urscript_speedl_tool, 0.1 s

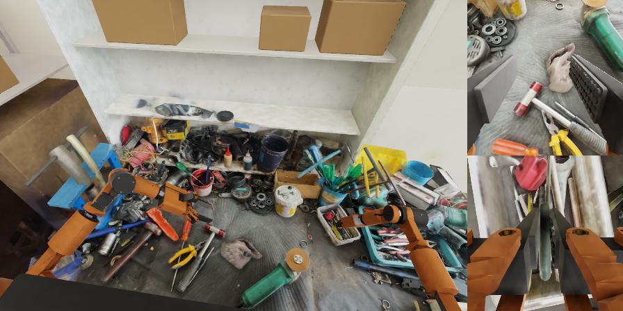R 456 875 481, -2 92 39, 100 0 7, 8. L -91 702 433, 70 71 9, 13 0 -99, 51. Base. Head 8 44. Camera 927, 0 69 72, 100 0 0

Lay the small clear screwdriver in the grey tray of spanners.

speedl(in_tool([0.008, -0.004, 0.010, -0.02, 0.03, 0.01]), a=5) # right
rq_move(255) # right
speedl(in_tool([0.000, 0.000, 0.000, 0.00, 0.00, 0.00]), a=5) # left
rq_move(72) # left
set_base([0.000, 0.000, 0.00])
set_head([0.00, 0.00])
